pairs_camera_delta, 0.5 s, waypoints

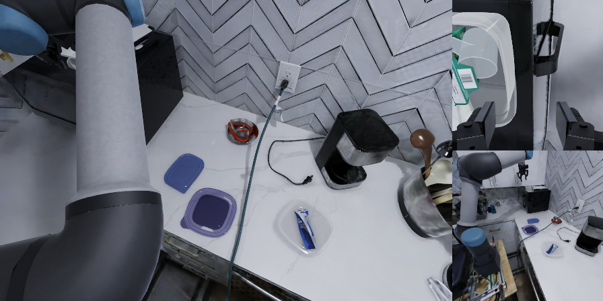R -397 -240 612, -25 25 93, -40 85 -34, 46. Camera 827, 0 -59 -81

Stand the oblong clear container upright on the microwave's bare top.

position x=+25 y=+14 z=-81 rotation rx=+0.2 ry=+0.2 rz=+0.2 grip=+39
